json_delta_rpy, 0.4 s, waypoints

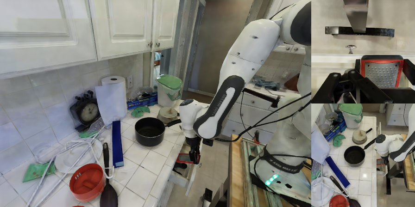R 308 62 -14, -35 -1 -94, -4 100 0, 65. Camera 326 585 585, 39 -77 -50, -88 -48 6

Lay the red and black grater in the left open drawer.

{"arm": {"position": {"x": 55.3, "y": 3.7, "z": -65.2}, "rotation": {"roll": -4.2, "pitch": -16.8, "yaw": 2.6}, "grip": 0.29}}
